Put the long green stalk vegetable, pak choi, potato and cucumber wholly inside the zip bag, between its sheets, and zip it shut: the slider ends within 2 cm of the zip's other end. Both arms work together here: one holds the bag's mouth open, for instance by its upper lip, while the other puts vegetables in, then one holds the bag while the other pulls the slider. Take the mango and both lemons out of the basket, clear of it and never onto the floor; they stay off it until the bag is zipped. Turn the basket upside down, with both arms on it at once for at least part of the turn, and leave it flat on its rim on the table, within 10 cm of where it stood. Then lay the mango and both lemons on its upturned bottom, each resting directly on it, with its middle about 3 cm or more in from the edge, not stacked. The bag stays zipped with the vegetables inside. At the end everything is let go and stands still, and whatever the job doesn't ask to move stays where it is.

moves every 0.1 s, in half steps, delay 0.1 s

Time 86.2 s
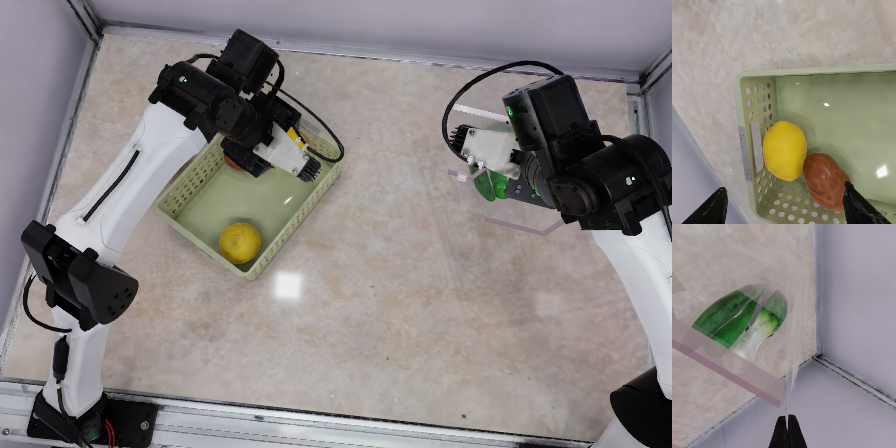C571 R567658332519580557521440577001 L479691351532593519442536427073

L436538524499482532500
L444538520499482528500
L446536523499480526500
L456532518498482522500
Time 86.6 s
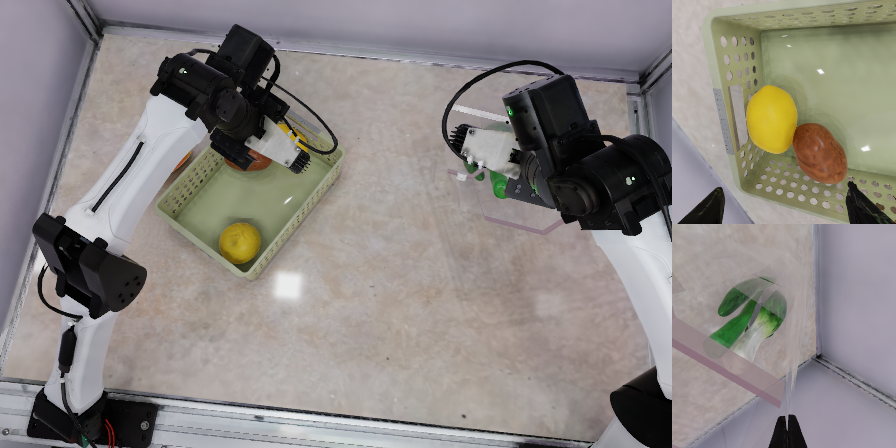C571 R567658332518580557521440577001 L472696356520595523443530424075

L459530514498484520500
L465528507498486518500
L469528507498488516500
L471530507495488515500
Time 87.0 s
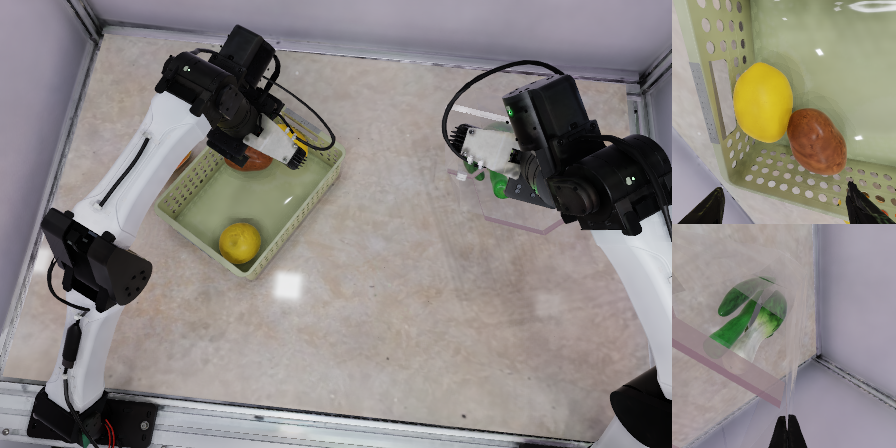C571 R567658332518580557521440577001 L468699359512596524445527421075

L471530507495488515500
L471528507495488515500
L470524505497488514500
L472520503497488512500
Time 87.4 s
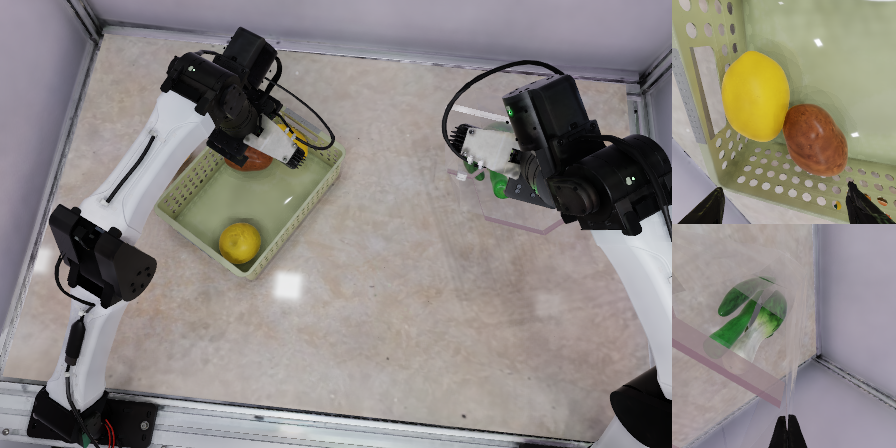C571 R567658332518580557521440577001 L466702360508597524446524420075

L474518501497490510500
L478516498497492510500
L480516498497492508500
L482516496497492508500
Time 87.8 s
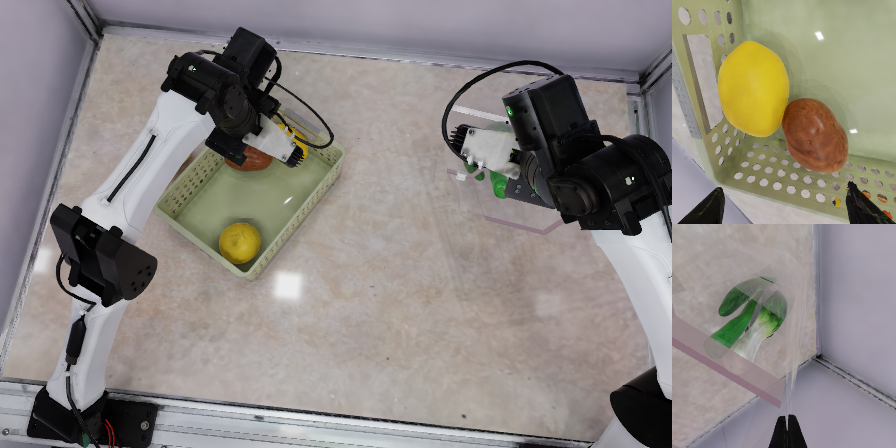C571 R567658332518580557521440577001 L465702361506597525447524419075

L482516496495492509500
L483516496495494509500
L483516496495494507500
L488510497497496506500
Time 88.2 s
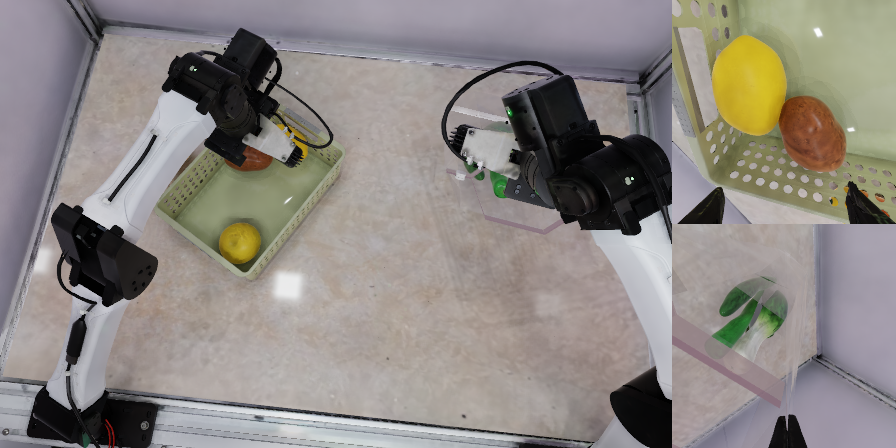C571 R567658332518580557521440577001 L464704361504597524448522418075

L492502497
L496500496
hold
hold
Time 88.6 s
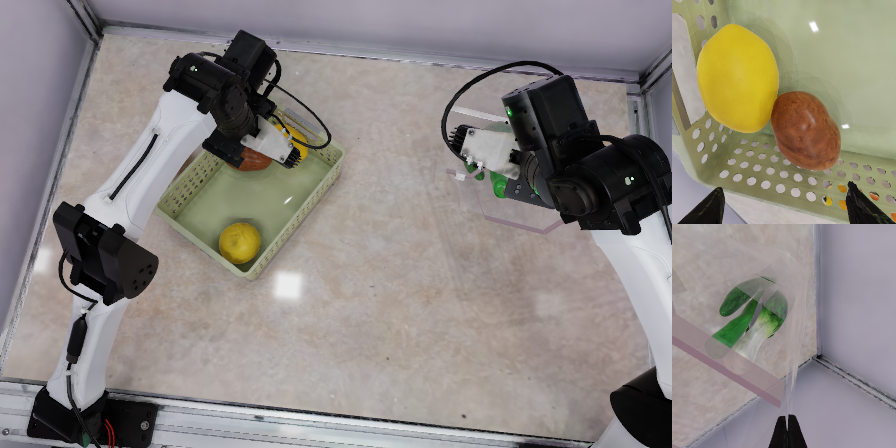C571 R567658332518580557521440577001 L463704361501597523449520416075

hold
hold
L504500500
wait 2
L500506496509492505500
L497512492515482515500
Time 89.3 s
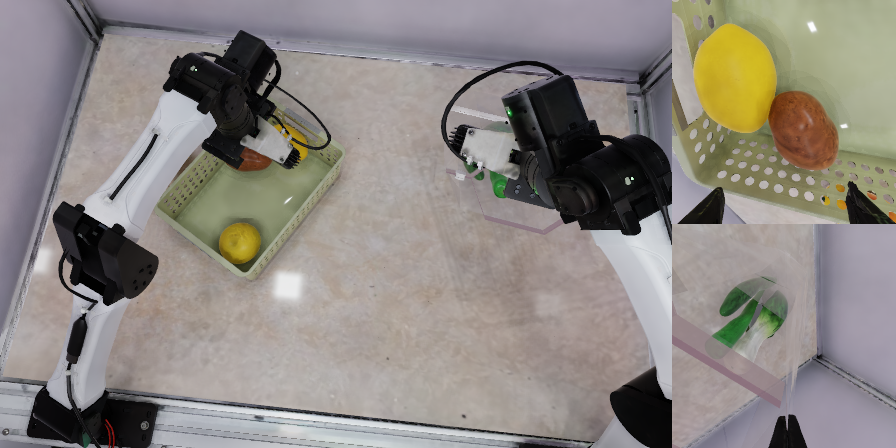C571 R567658332518580557521440577001 L463705361501597522449520416075

L493514489524474520500
L504488496538470520500
L506470501546468518500
L503464508548466519500
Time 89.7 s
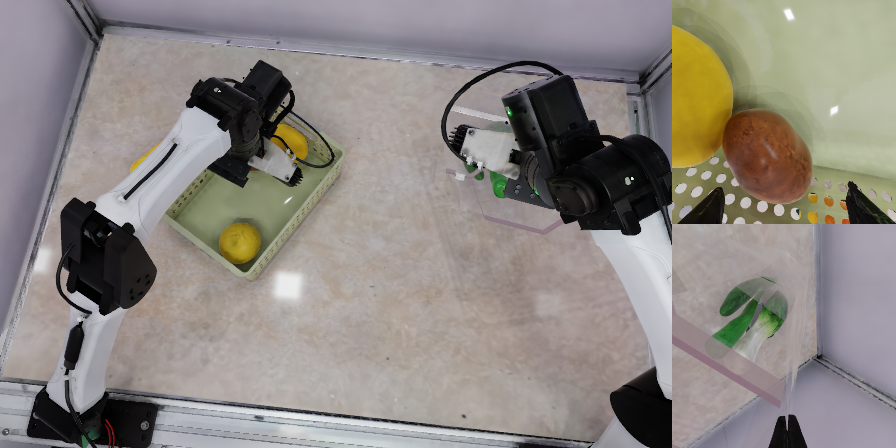C571 R567658332518580557521440577001 L461714356486596524455515412075

L497476508548464519500
L491488509544462522500
L491498511538470516500
L496500518531478511500
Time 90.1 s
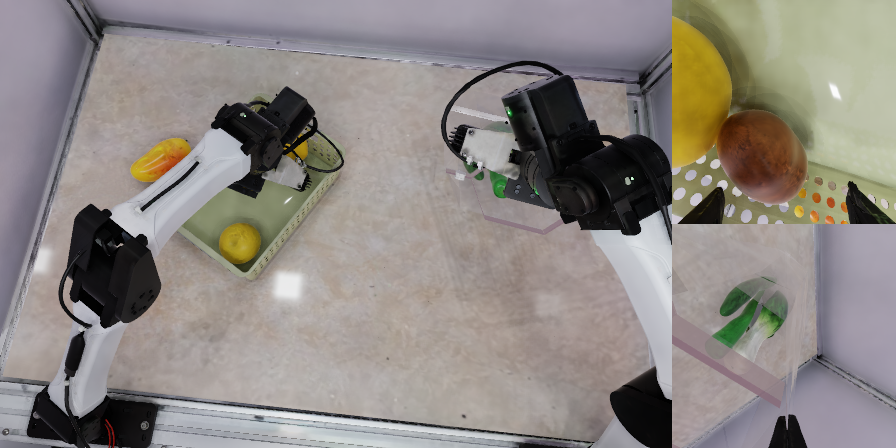C571 R567658332518580557521440577001 L461715355471589536465525410075

L498516522521486506500
L498526522515492505500
L502534518508496503500
L501526514506498503500
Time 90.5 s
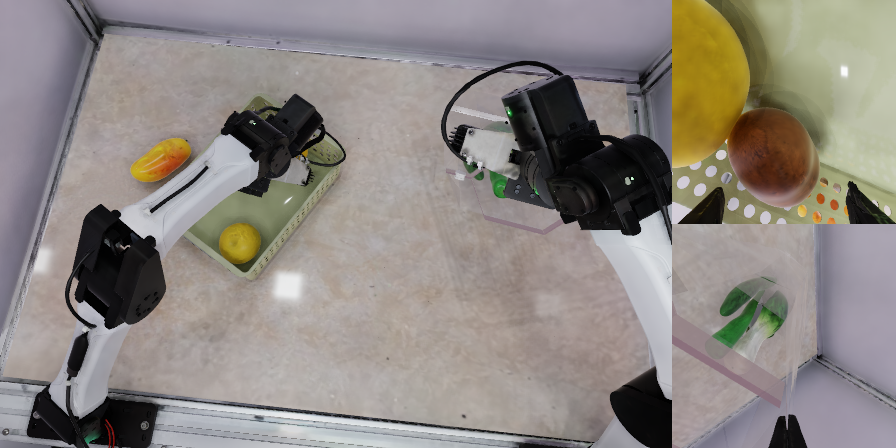C571 R567658332518580557521440577001 L461717357466585541470532410075

L501522512506498501500
L499518512506498501500
L499520512506498501500
L499524512
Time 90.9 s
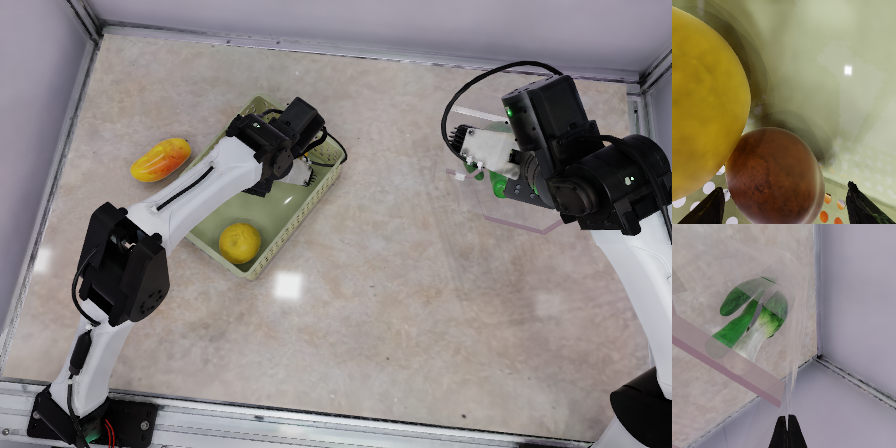C571 R567658332518580557521440577001 L462719358466584542471533410075

L497528510
L497526510
L497518508502498504495
L497512506502500504495
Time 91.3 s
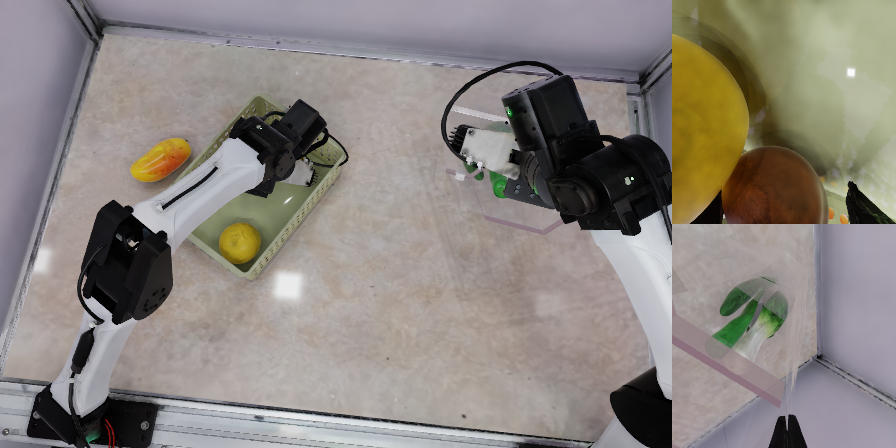C571 R567658332518580557521440577001 L462722359466584543471533410074

L498510504502500504492
L498506504502500502492
L498504504502500502492
L498506502502500502492
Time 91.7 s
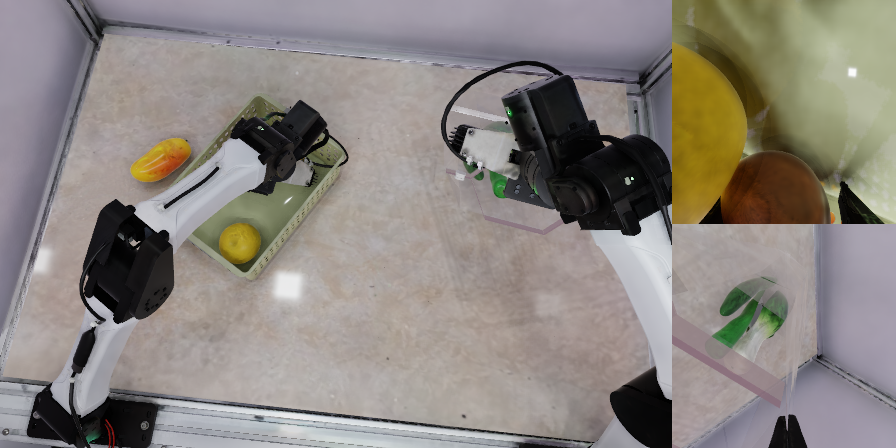C571 R567658332518580557521440577001 L462723359466584543471534411064

L498506502502500504492
L498506500500500504492
L496506498500500504492
L496506498498500502492
